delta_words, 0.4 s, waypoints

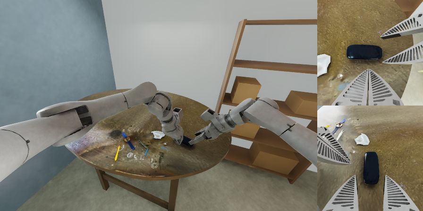R 215 539 554, -46 81 35, 60 -1 80, 75. L 123 542 526, 34 90 27, 80 -13 -59, 0. Base. Camera 609, 1 50 87, 100 -1 0

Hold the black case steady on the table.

R right 5 down 9 away 2 tipaway 1 tipleft 1 close 1 L right 31 down 7 away 5 tipright 6 B500500500
